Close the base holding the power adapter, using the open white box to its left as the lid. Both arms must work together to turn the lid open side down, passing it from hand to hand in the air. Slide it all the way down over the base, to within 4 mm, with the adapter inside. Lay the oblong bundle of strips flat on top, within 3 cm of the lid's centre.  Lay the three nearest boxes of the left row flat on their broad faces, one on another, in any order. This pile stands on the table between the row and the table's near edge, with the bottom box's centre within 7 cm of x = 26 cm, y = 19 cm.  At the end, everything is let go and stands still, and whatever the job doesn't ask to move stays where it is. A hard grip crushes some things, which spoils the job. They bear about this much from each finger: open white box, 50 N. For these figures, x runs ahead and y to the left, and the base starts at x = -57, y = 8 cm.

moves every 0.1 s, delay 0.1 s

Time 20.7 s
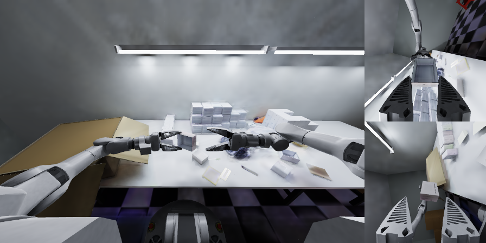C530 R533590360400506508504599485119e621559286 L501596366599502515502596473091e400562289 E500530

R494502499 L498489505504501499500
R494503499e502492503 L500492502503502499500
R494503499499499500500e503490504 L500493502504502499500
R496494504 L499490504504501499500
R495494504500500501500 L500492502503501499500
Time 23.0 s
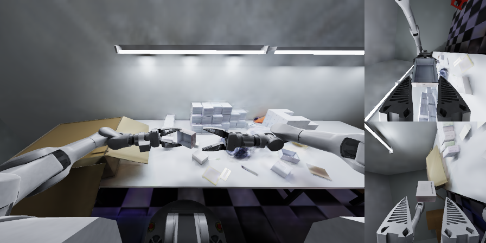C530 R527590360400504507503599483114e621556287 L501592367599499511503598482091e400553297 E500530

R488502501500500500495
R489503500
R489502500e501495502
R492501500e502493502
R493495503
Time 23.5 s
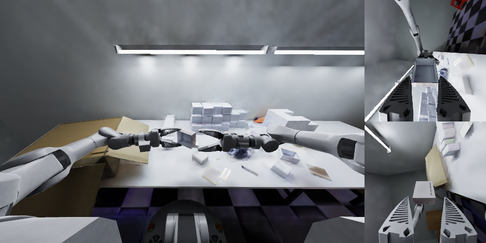C530 R522591360400505508503598483108e621556288 L501592367599499511503598482091e400553297 E500530

R493495503
R493500500
R493500500
R493500500
R494500501
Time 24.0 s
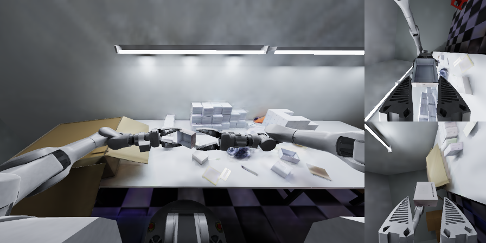C530 R520591361400504508503599483108e621555288 L501592367599499511503598482091e400553297 E500530

R494500500
R494500500e501495502
R495500500e501494502
R495496503
R494496502
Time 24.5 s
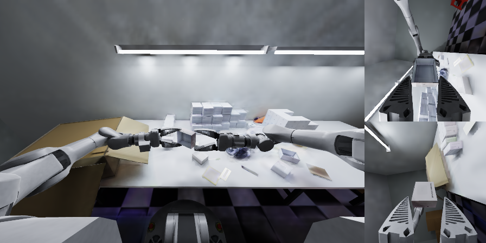C530 R517591361400504508503599483108e621554289 L501592367599499511503598482091e400553297 E500530

R494499500
R494500500
R494500500
R495500500
R497500500501500500495
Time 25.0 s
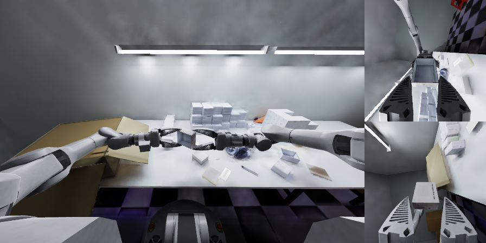C530 R515591361400504508503599483108e621554289 L501592367599499511503598482091e400553297 E500530

R498500500501500500495
R499500500500500500489
R500501500500500499489
R500501500500500499489
R500501499500500500489
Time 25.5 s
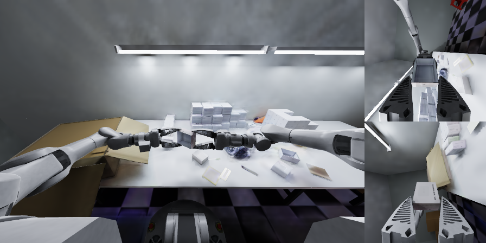C530 R515591361400504508503599484091e621554289 L501592367599500511502598482091e400553297 E500530

R500501500500500500495
R500500500500500500489
R500500500500500500495
R500501500500500500495
R500501500500500500495
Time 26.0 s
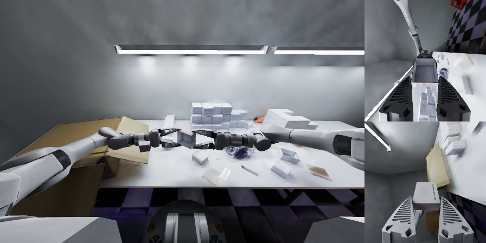C530 R515591361400504508503599484091e621554289 L501592367599500511502598482091e400553297 E500530

R500500500500500500505
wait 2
L500500500500500500530
L500500500500500500530
L500500500500500500519
hold
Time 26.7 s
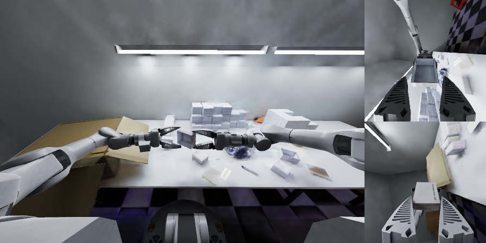C530 R515591361400504508503599484091e621554289 L501592367599500511502598482118e400553297 E500530

hold
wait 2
R502500500 L494500500
R504500499 L488500499
R506500499 L484504498
R506500499 L485502499
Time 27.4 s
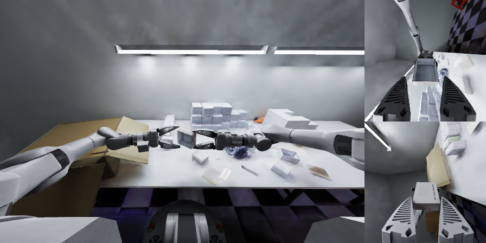C530 R516591361400504508503599484091e621553289 L498592367599499511503598482118e399552296 E500530

R505503501503500498500 L485500500497498501500
R505505503506500495500 L484502500494496500500
R505504505507501495500 L483504498492496499500
R505503506508501494500 L484506497492496499500e492489495
R504502505506501496500 L488503498494497500500e493487498
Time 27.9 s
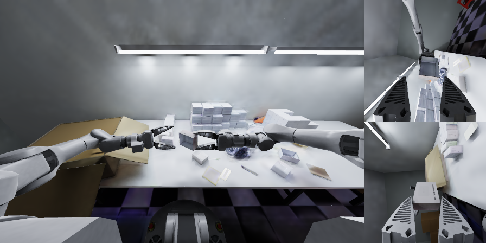C530 R518594361401511509510599492091e623552287 L491593365599498516506596472118e396548295 E500530

R505503506509501494500 L486498504493495499500
R506508506512501491500 L485501505490493498500
R506505507511501492500 L487506502490494499500
R507506508511501492500 L492508504490494499500
R508508508512501491500 L495508506488493498500
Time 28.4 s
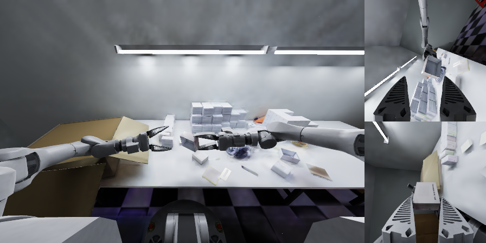C530 R520599363403522512523597508091e626549283 L485593368596497527515589458118e393545291 E500530

R506505507510501493500 L497508505490494499500
R506505507511501492500 L498507505490494499500
R507508508513501490500 L499508507488493498500
R507505508510501493500 L499508505490494499500
R507505508510502493500 L499507506490494499500
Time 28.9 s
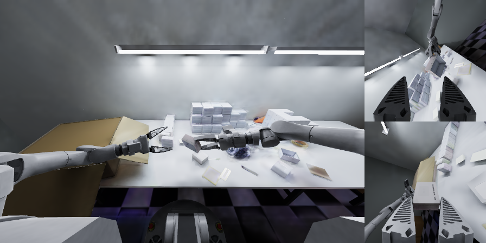C530 R523604365407532518536590524091e629547278 L484597371592500539524579443118e390543287 E500530

R508508508513502491500 L499508507488493498500
R507506506511501492500 L500508505490494498500
R507506506510501492500 L500507505490494498500
R507508508512501491500 L499509506487493498500
R506506507510501493500 L499508504489495498500
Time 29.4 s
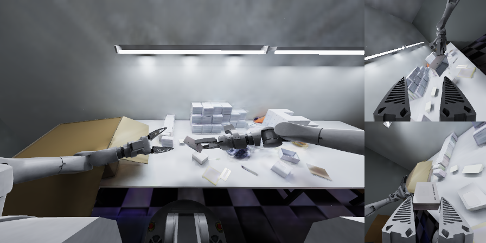C530 R526609368413542527550577540091e631545273 L484600375587505550536564432118e387541283 E500530

R507507506510501492500 L499507505490495498500
R508509507512502490500 L500508507488493498500
R506506507510502492500 L501507505490494499500
R506506506510501493500 L500507504490494498500
R508509507512501491500 L500509506487493497500
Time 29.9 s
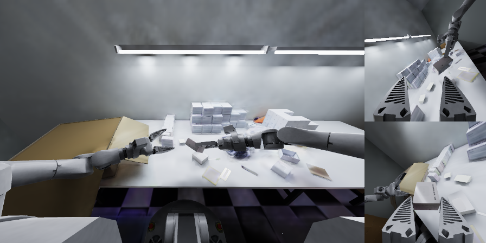C530 R529613371420548537560561551091e633544268 L483603378581511558546549426118e385538280 E500530

R507508505510501493500 L500508504490495498500
R506510504509501492500 L500507504490495498500
R508512505511501490500 L500508506487493497500
R506509503509501493500 L501507504490495498500
R506510503509501493500 L501506504490495498500
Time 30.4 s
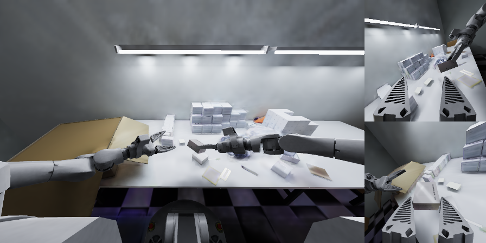C530 R532617373428551547568541560091e634544264 L483607381575519564557531424118e384535278 E500530

R508512505512502491500 L500508506487493498500
R506510504510501492500 L501506504490494498500
R506502508511501492500 L501506505490494498500
R507501512513502491500 L500508507488493497500
R505498512511501493500 L500506506490495498500
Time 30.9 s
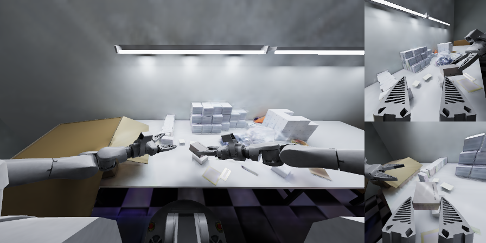C530 R536624375437552558574518564091e634544261 L483612384568529567567512427118e383533277 E500530

R505503508511501493500 L500504507490494498500
R506511504511501491500 L500504508489493497500
R504510502509501493500 L501503507491494498500
R503510502507501495500 L501503507491495498500
R503511502506501495500 L501502507491495498500
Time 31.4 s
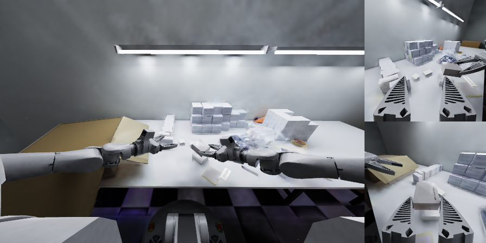C530 R538626378444548568576498565091e634545261 L482615386562539568575495434118e383531277 E500530

R503512502506500495500 L501502507492495498500
R502508502504500496500 L502501505494496499500
R502508501502501497500 L502500505495497499500
R502508501502500498500 L502500505495497499500
R501510500 L501501506495497499500
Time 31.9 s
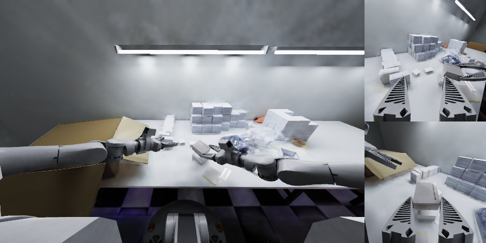C530 R539630378448547571576488564091e633547262 L482618388558547567580485442118e384530279 E500530

R502509501501500499500 L501500505495497499500
R501508501501501499500 L500500505496497499500
R501507501501501499500 L500499505497498499500
R501504500 L501499504
R501504500 L500499505498498499500
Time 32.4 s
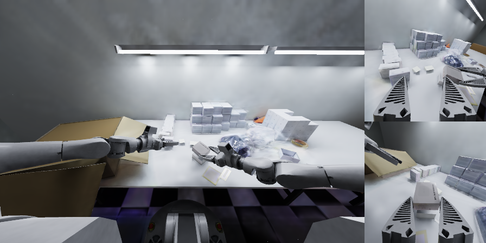C530 R540633379448546572576487563091e633549263 L483619389556550566582480446118e384529281 E500530

R501505501 L499500505497498499500
R501506500 L499499505497498500500
R501506500 L499500505497498500500
R501506501 L500500505497498499500
R501506501 L499500505497498499500
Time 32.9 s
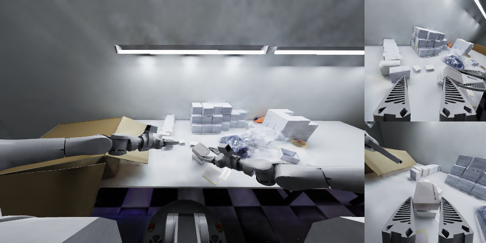C530 R540636379448546572576487563091e632549263 L483620390555554564583475451118e385528282 E500530

R500506500e499498507 L498500506497497499500
R500506500e499498507 L499499506497497499500
R500497508 L499499506497498500500e503495507
R501497506 L499499505
R501500503 L499496506
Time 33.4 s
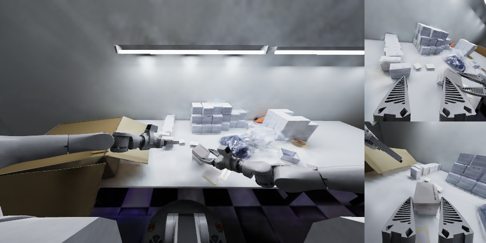C530 R540638378448547572576487563091e632549265 L483621391553557563584471455118e386528284 E500530

R501500503 L499497504
R501499502 L499499502
L499500502
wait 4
R500504501501500499500
R500507500
R499509499
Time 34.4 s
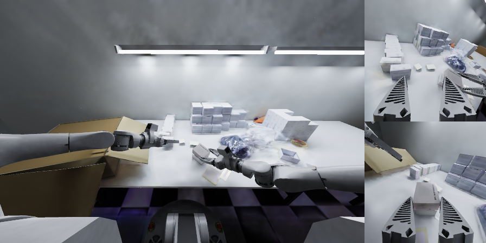C530 R540639379449546573576485563090e632550266 L482621392553557563585471455118e386527285 E500530

R499509499
R499508501
R499506502
R499504504
R499502505
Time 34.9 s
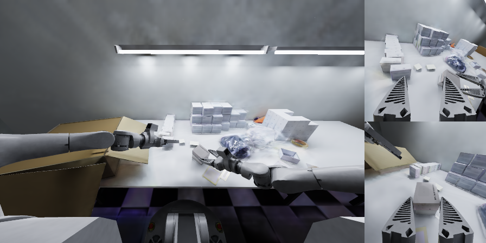C530 R540642380449546573576485563090e631551267 L482621392553557563585471455118e386527285 E500530

R500501506499501501500
R500500506
R499500505498500501500e499496508
R499500506496500501500e499494509
R499498508497500501500
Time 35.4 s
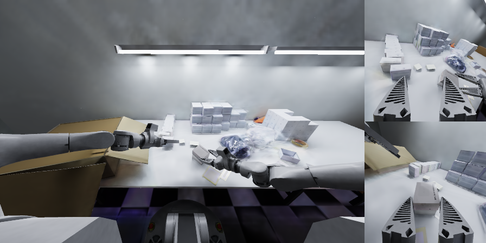C530 R540643382449548571577488563090e630551269 L482621392553557563585471455118e386527285 E500530

R500500506496500501500
R501502504495500501500
R500500506496500501500
R501500507496500501500
R500501506496500501500
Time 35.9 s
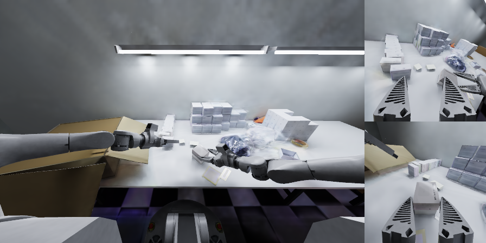C530 R540644384448552568577493564090e630550272 L482621392553557563585471455118e386527285 E500530

R500500506496500501500
R500502505496500501500
R500502505496500501500
R500503504496500501500
R500501503e499495507
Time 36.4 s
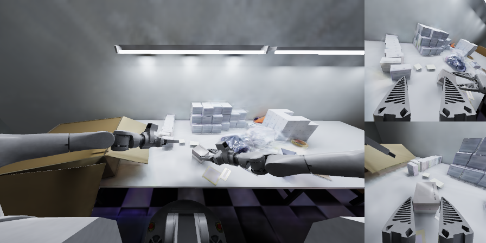C530 R541645385447556564576499564090e630549274 L482621392553557563585471455118e386527285 E500530

R500499502e499495505
R499497503
R499498502
hold
hold
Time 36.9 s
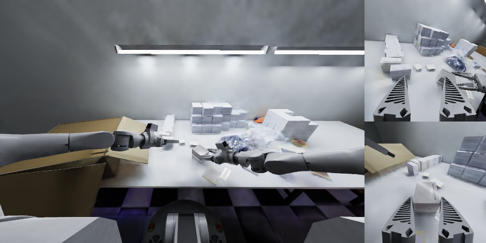C530 R541645386447556564576499565090e629548275 L482621392553557563585471455118e386527285 E500530

hold
R500502500
R500504500
R500506500
R501507499499499499500
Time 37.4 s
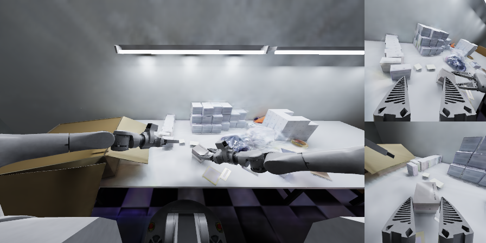C530 R541645386447556564576499564090e629548276 L482621392553557563585471455118e386527285 E500530

R501507498
R500508498
R500508498
R499507497
R499505497
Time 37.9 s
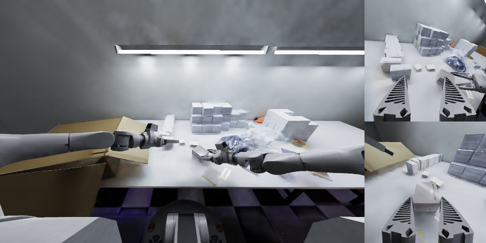C530 R541648387447556563576499565090e629549277 L482621392553557563585471455118e386527285 E500530

R499505498
R500506498
R500507498
R500507497
R499505497
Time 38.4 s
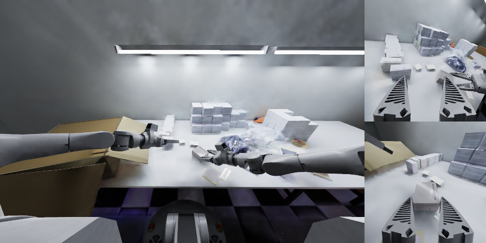C530 R541650386447557563576499565090e628550278 L482621392553557563585471455118e386527285 E500530

R499505497
R499506498e498498505
R500507498e498499506
R499503502
R500502501
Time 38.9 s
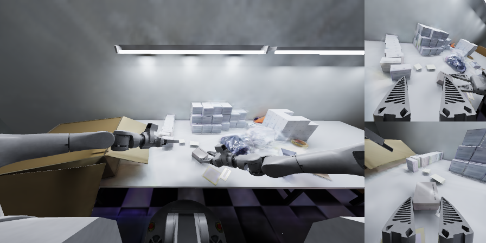C530 R541652386447557563576499565090e627550279 L482621392553557563585471455118e386527285 E500530

R500505499
R500507498
R500507498
R501507498
R500505498
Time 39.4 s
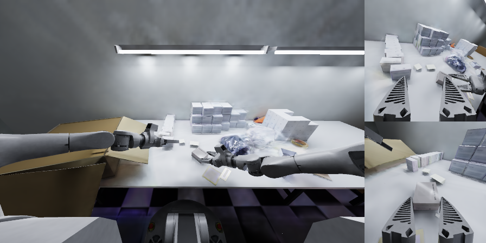C530 R541653387447556563576499565090e627551280 L482621392553557563585471455118e386527285 E500530

R500504497
R500500500
hold
hold
hold
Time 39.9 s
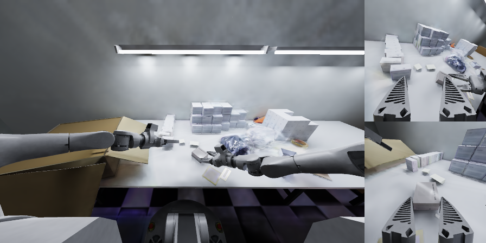C530 R541653387447556563576499565090e627551280 L482621392553557563585471455118e386527285 E500530

hold
R500501499500500500531
R500501499501500500531
R500500499501500500520
hold
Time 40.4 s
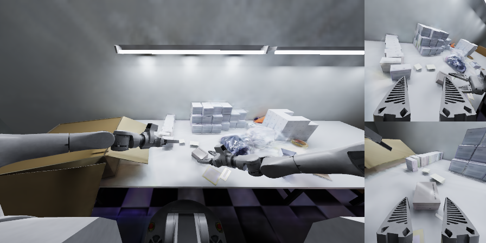C530 R541653387447556563576499565119e627551280 L482621392553557563585471455118e386527285 E500530

hold
hold
hold
R501490498
R503480497
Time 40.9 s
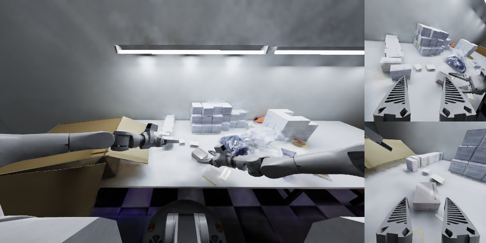C530 R540652386447556564576499565120e627550280 L482621392553557563585471455118e386527285 E500530

R501475506498505500495
R496475515497509499495
R492481518497509499491
R492488517497509499495
R492495515497509500500
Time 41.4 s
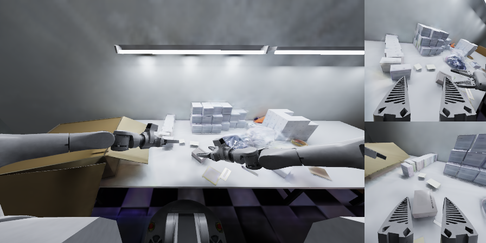C530 R540643391456560567584500554108e627547281 L482621392553557563585471455118e386527285 E500530

R491496513498507500500
R492498512497507499500
R492499512496509499500
R491498514497509500500
R490499513497508500500
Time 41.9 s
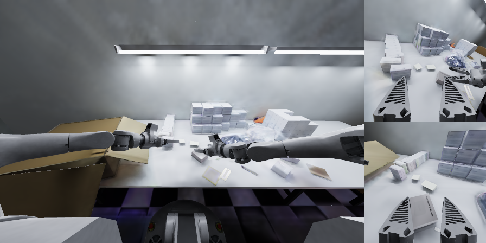C530 R537642398468563570591502541108e623547289 L482621392553557563585471455118e386527285 E500530

R492500513497509499500
R492500513497509499500
R491501512496509499500
R492501512496508499500
R491500512497508500500
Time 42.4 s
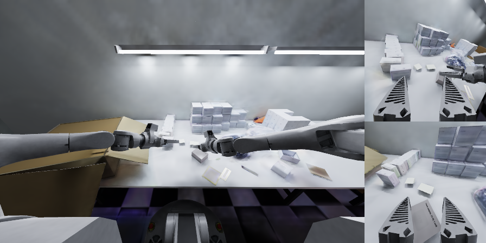C530 R535642405480567571597502525108e615549298 L482621392553557563585471455118e386527285 E500530

R492501513497509500500e480509516
R491501513497509500500
R492503510496509499500
R494503505497505499500
R493500506498504500500
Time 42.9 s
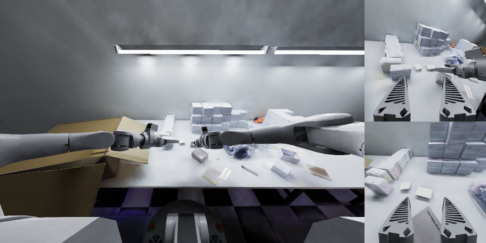C530 R532642411491571570599502511108e607552306 L482621392553557563585471455118e386527285 E500530

R495501507497506500500
R493500509497506500500
R493501508498505500500
R494501507498505500500
R495501506498505500500e484494512
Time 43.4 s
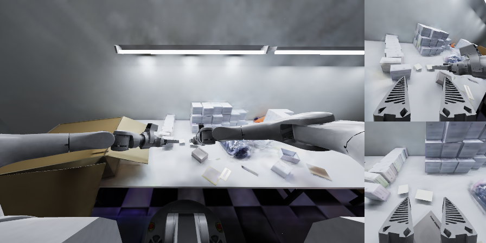C530 R531642415499573568600501501108e600552310 L482621392553557563585471455118e386527285 E500530

R495499505498504500500e487492511
R496496507499503500500
R496497507499503500500
R496498506499504500500
R496499504499503500500
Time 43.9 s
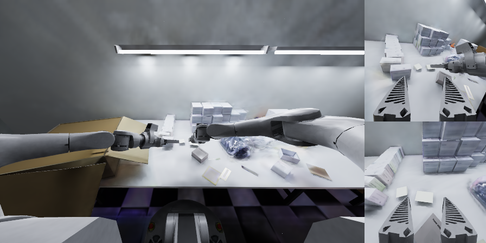C530 R530642418504575566600500494108e594551314 L482621392553557563585471455118e386527285 E500530

R496500504499503500500e489490509
R496500504499503500500e488488510
R494494508500503500500
R495496507499503500500
R497499505499503500500
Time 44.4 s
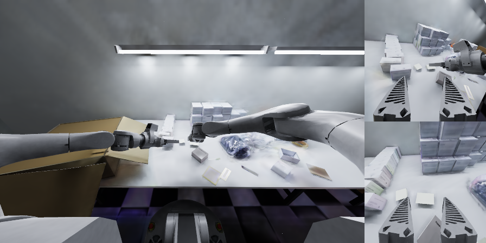C530 R529643420508576565599500489108e589548317 L482621392553557563585471455118e386527285 E500530

R496499504499503500500
R496500503498503500500e487489508
R495501503498503501500e487486509
R495494507
R496495504
